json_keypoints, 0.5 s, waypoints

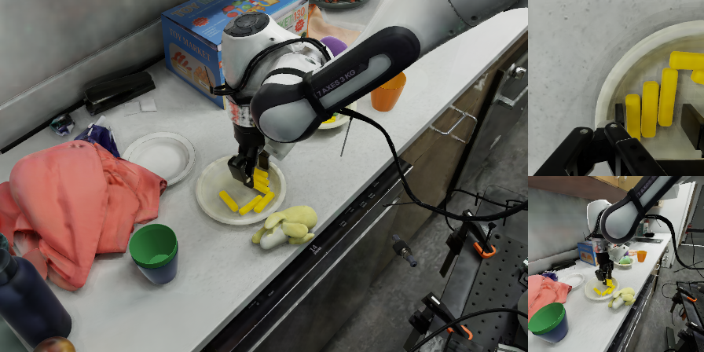R 609 58 24, -2 -1 -100, 2 100 -1, 53. Camera 247 611 802, 34 -55 -77, -86 -52 -1
{"arm": {"points": [612.0, 58.5, 144.1, 608.1, 21.2, 24.4, 609.9, 94.6, 23.9]}}

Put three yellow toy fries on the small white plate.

{"arm": {"points": [611.7, 65.9, 134.4, 610.6, 28.6, 14.6, 612.7, 101.8, 14.2]}}
